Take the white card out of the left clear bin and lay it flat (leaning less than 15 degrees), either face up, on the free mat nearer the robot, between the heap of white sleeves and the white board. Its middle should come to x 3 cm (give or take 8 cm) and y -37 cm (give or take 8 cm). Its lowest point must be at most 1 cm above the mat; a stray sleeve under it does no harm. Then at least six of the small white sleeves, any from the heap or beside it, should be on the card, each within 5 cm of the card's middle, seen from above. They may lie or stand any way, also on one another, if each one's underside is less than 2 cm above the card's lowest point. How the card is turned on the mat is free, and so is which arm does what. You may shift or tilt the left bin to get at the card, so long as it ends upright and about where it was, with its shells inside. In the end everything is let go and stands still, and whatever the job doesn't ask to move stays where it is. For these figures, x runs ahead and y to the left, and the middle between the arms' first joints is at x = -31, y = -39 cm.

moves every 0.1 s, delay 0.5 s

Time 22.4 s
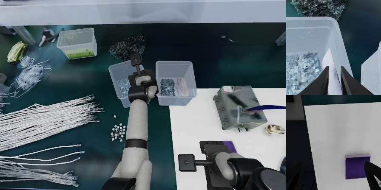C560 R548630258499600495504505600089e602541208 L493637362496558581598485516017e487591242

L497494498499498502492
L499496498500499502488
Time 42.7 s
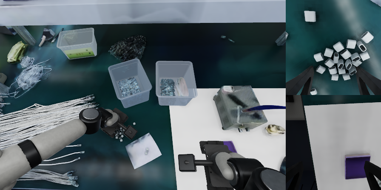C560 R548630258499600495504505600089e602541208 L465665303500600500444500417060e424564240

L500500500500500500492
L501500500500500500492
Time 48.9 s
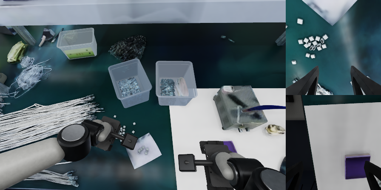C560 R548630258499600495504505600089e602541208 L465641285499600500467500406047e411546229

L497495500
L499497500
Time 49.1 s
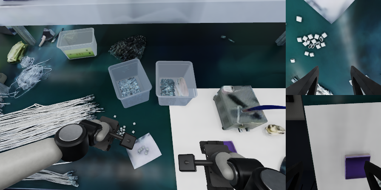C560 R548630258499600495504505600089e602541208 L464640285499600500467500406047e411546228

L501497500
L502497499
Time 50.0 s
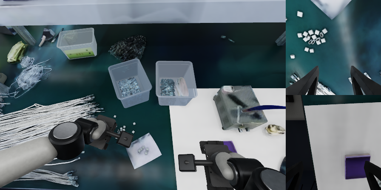C560 R548630258499600495504505600089e602541208 L462639285500600500469500405047e410544227

hold
hold
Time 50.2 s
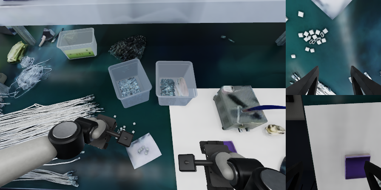C560 R548630258499600495504505600089e602541208 L462638286500600500469500405047e410544227

hold
hold
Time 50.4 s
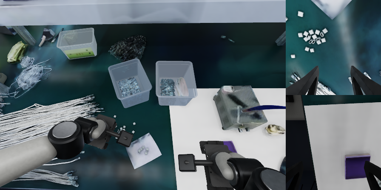C560 R548630258499600495504505600089e602541208 L462638286500600499469499405047e410544227

hold
hold
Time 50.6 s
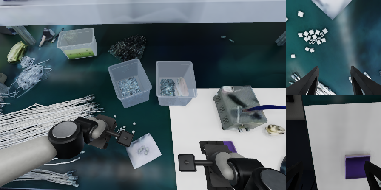C560 R548630258499600495504505600089e602541208 L462638286500600499469499405047e410544227

hold
hold
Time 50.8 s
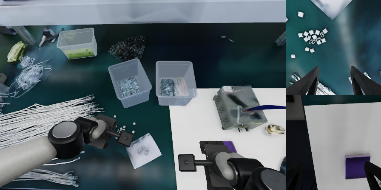C560 R548630258499600495504505600089e602541208 L462638286500600499469499405047e410544227

hold
hold
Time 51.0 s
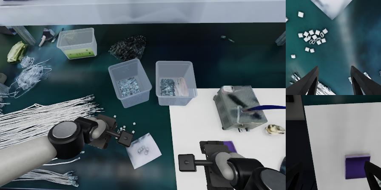C560 R548630258499600495504505600089e602541208 L462638286500600499469499405047e410544227

hold
hold
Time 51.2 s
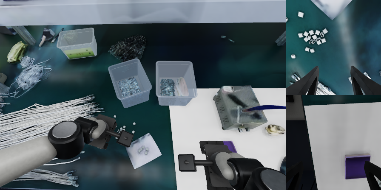C560 R548630258499600495504505600089e602541208 L462638286500600499469499405047e410544227

done
